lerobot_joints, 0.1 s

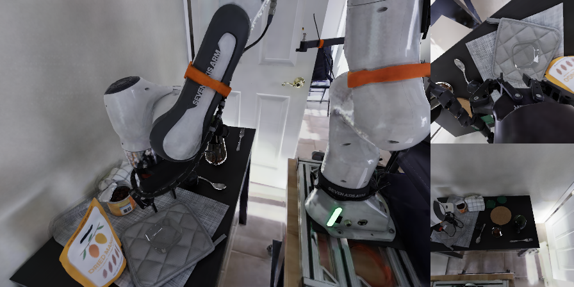R joints 12 11 8 -138 -11 146 58, 458 159 94, -2 -8 -100, 49 87 -8, 56. Camera 182 498 547, 27 -80 -54, -95 -30 -3
{"j1.pos": 11.7, "j2.pos": 11.1, "j3.pos": 8.0, "j4.pos": -138.0, "j5.pos": -10.9, "j6.pos": 146.3, "j7.pos": 57.9, "grip.pos": 66}

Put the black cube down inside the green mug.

{"j1.pos": 7.5, "j2.pos": 7.6, "j3.pos": 6.3, "j4.pos": -142.3, "j5.pos": -7.2, "j6.pos": 148.2, "j7.pos": 51.5, "grip.pos": 89}
